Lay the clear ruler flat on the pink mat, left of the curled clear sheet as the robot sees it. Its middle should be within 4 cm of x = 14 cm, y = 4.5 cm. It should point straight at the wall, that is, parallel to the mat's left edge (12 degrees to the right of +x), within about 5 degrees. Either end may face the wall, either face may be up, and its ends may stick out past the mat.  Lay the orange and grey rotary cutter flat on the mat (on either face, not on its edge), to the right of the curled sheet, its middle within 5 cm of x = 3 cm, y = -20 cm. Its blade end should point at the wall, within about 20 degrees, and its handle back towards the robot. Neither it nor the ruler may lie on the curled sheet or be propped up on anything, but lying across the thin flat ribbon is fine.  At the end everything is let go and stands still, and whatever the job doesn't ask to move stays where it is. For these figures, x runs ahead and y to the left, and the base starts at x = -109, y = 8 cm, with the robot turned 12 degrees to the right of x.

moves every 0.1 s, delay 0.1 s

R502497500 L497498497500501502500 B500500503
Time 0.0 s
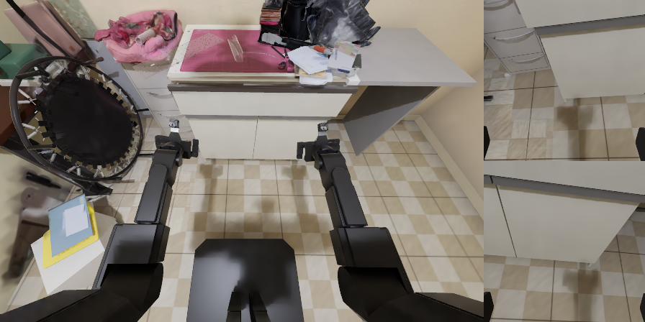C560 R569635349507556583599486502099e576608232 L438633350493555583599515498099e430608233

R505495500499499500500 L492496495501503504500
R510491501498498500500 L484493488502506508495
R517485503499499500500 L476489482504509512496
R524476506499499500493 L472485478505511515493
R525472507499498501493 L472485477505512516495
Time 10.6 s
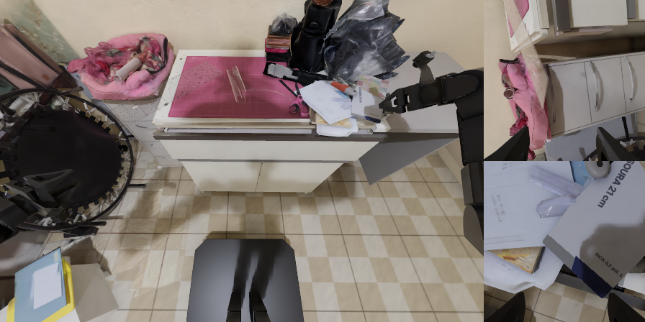C560 R615592356482581556595500530055e623571253 L380607298530541586487591461045e371543193

B521502499
B521502499
B521502500
B520502500
B520502499
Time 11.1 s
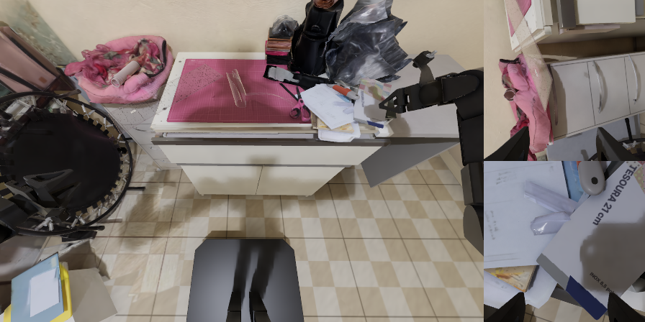C560 R615592356482581556595500530055e623571253 L380607298530541586487591461045e371543193

B520502499
B520502500
B520502500
B521502499
B521502499
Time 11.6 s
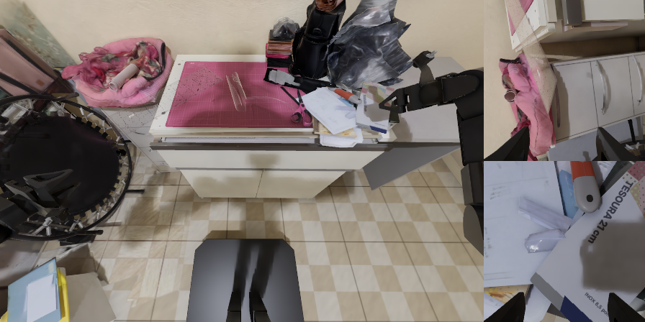C560 R615592356482581556595500530055e623571253 L380607298530541586487591461045e371543193

B521502500
B521502500
B520502499
B520502499
B520502500
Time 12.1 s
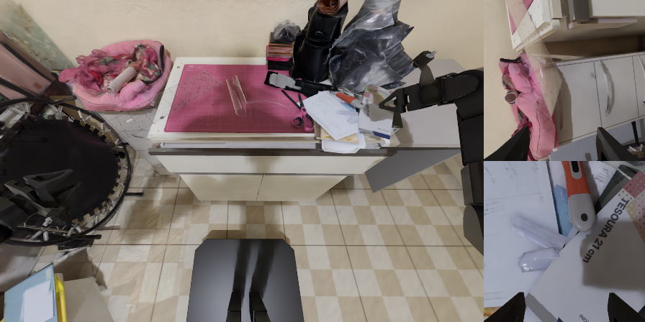C560 R615592356482581556595500530055e623571253 L380607298530541586487591461045e371543193

B520502500
B520502499
B520502499
B521502500
B521502500
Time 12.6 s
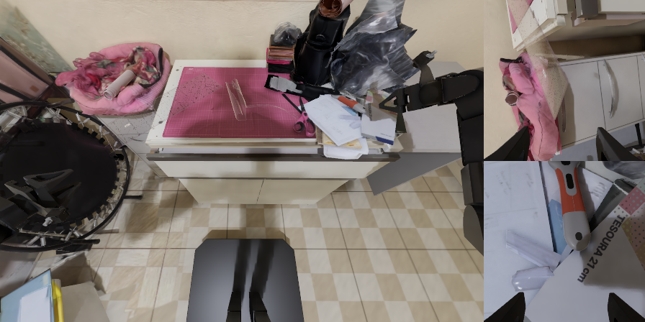C560 R615592356482581556595500530055e623571253 L380607298530541586487591461045e371543193

B521502499
B521502499
B520503500
B520503500
B520502499
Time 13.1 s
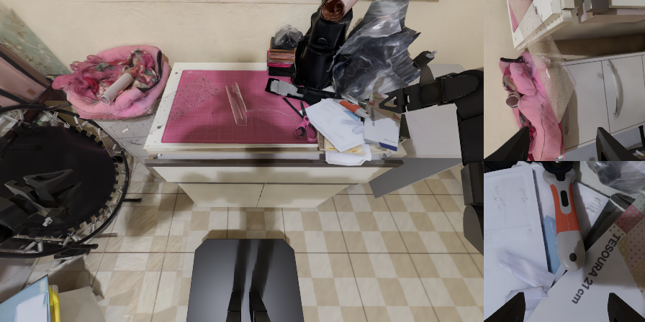C560 R615592356482581556595500530055e623571253 L380607298530541586487591461045e371543193

B520502499
B520502499
B521502500
B521502500
B516502500
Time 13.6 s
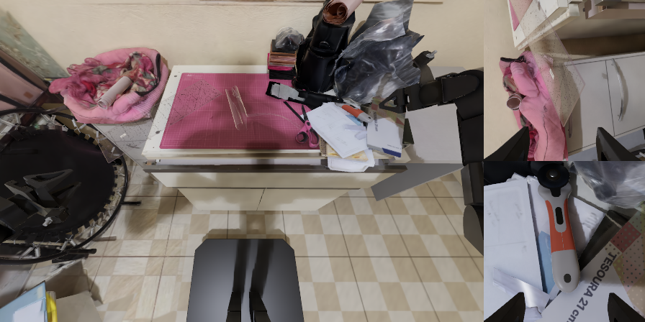C560 R615592356482581556595500530055e623571253 L380607298530541586487591461045e371543193

B511502500
B506501500
hold
hold
hold
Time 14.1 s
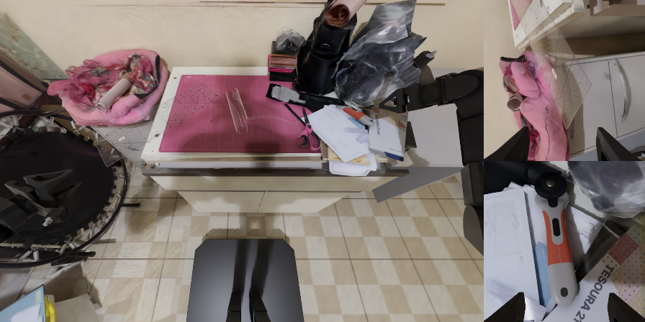C560 R615592356482581556595500530055e623571253 L380607298530541586487591461045e371545193

R499504502498498499500 L500505503504502498500
R498508504496497498500 L501511506508504496500
R497516507493496498500 L497522509511503493500
R496521507491494497500 L495531507512504491500
R495527509490494497500e499486521 L493534510512503491500
R492530510490494497500e497487523 L492534512512503491500
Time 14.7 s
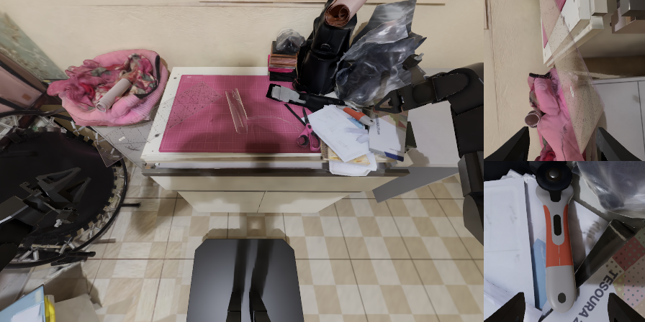C560 R614597359481586548593499537055e623568259 L382611302544519588494598482045e376559198

R494531509492495497500 L495530520511503491500
R495528510495497499500 L495529528510501491500
R493526507496498500500 L497518532506499495500
R494521506 L497511530501497498500
R496514504 L502505522
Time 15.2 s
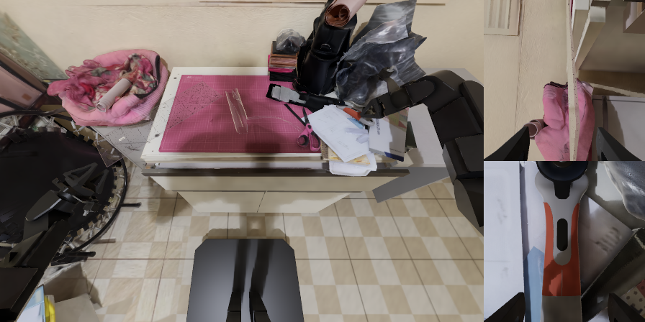C560 R612608363481590539590500543055e620565267 L382621312550497586504600501045e386580214

R497509503 L502503514
R496508503 L502501513
R495508503 L503503511
R494508503 L504502513
R495507502 L504502511
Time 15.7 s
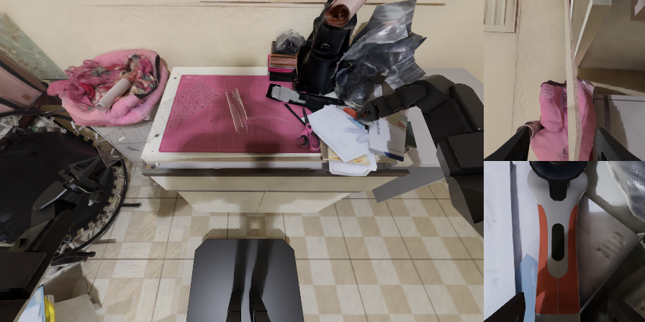C560 R612612364481590539591501543055e619565269 L382621320550498587504600500045e386581221

R496506502 L504504509
R496506502 L504504508
R496506502 L504503509
R495506502 L505502509
R495504502 L503502506
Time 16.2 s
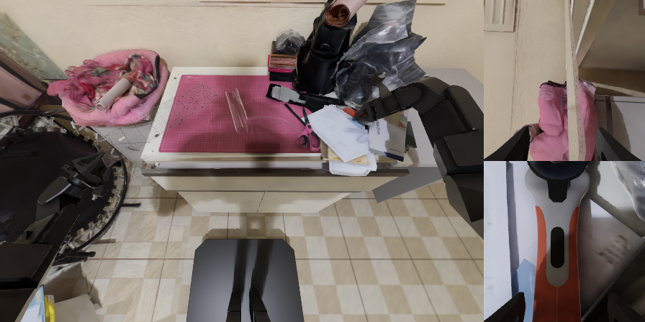C560 R611614365481590539591501543055e618565270 L383621324550498587504600500045e387582224

R496503501 L503503502
R496502501 L503504501
R497502501 L503503501
R496502501 L503502501
R496502501 L503502501
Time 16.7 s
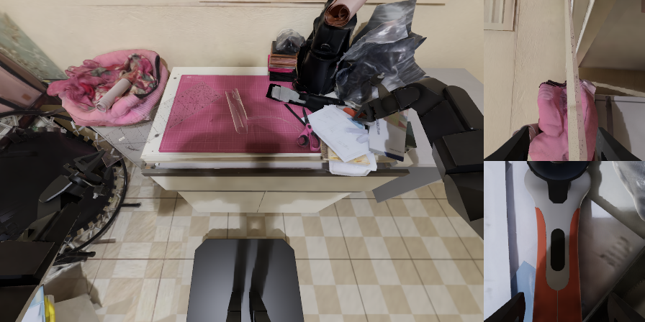C560 R611615365481590538590501543055e618565270 L383622325549498587504600500045e387582225

R496501500 L503502501
hold
hold
hold
hold
R500500500500500499460 L500499500500500500460
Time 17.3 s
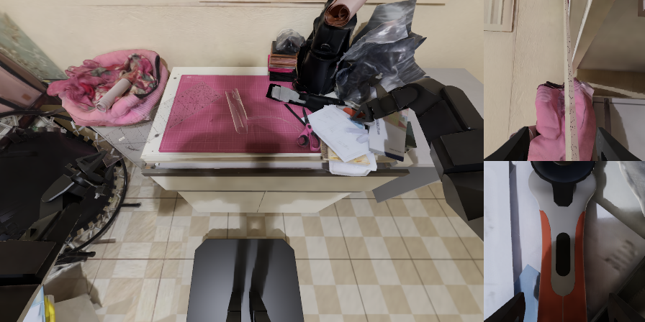C560 R610615366481591538590501543055e617566270 L384622325550498587504600500045e387582225

R500500500500500499460 L500499500500500499460
R500500499500500500469 L500499500500500500470
R500500499500500500482 L499499500500500500491
R500499500500500500483
R500499501500500500483
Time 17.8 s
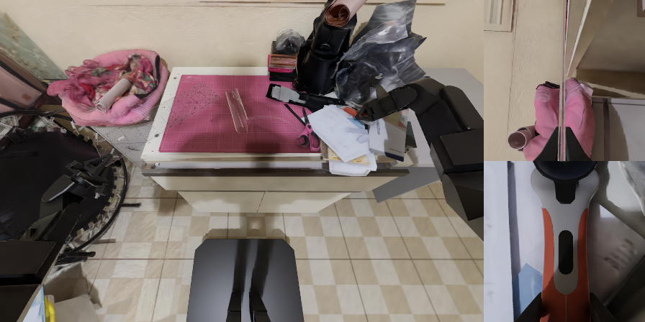C560 R610615365482591538590500543028e617566270 L384622325550498587505600499003e387582225

hold
R499491497 L499488500504500500498
R498482495 L499478500508500500498
R493467494 L501473498508499499498
R492459491503502501490 L502468497508498497498
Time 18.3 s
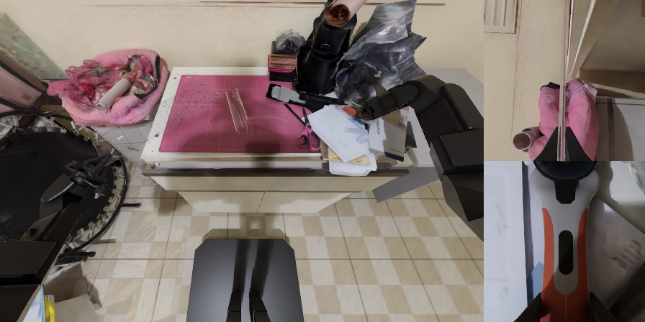C560 R608612364481592535590501544028e617566269 L384621325549496587504600502003e387582224

R483465493505503500490 L509470492506498498498
R472477496506504500490 L510471490504497500498
R473489497504502500490e500505493 L510475491504499500498
R466494499504501501490e498506497 L517479489504497501498
R465497498503502500490 L522483486504493500498
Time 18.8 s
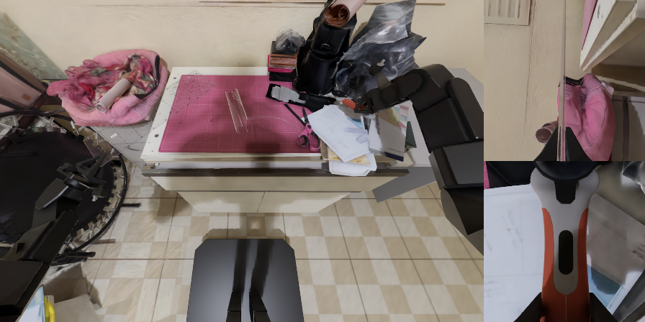C560 R599603361484590540593500537028e618570265 L386614321542492591507600506003e386581214

R470496498504501500490 L524485484503496500498
R465500498503501501490 L532489485503495500498
R466499498503503501490e492508501 L535487487504491500498
R466498498503501501490e495504502 L538484486505493498498
R469499497502500500490 L541487488504494499498
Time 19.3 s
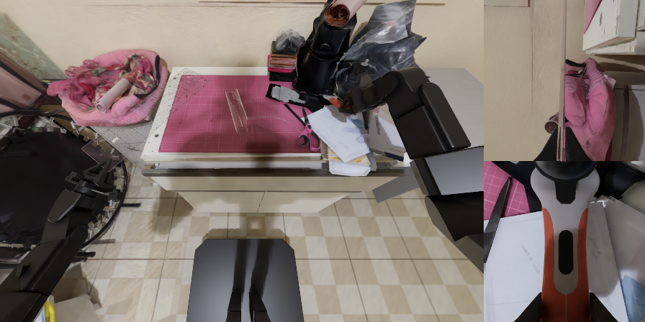C560 R585602361486588545595500530028e614575265 L395613315526493596503600507003e390582202

R470499498503503501490 L539487492503492500498
R466500497503503501490 L544486493503492498498
R473500497e494503503 L534485494504496498498
R476499498502500501490e496500505 L534487496503496498498
R478499498502503500490 L536489499502493500498
